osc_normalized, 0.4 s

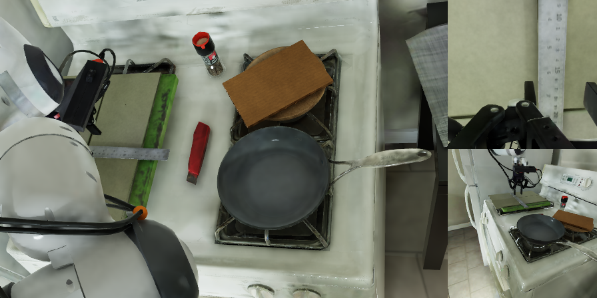R 659 260 107, -1 0 -100, -96 29 1, 46. Camera 109 -230 901, 50 22 -84, -5 -96 -28

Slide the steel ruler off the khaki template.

[-0.002, 0.015, 0.000, 0.000, -0.007, 0.031, -0.03]
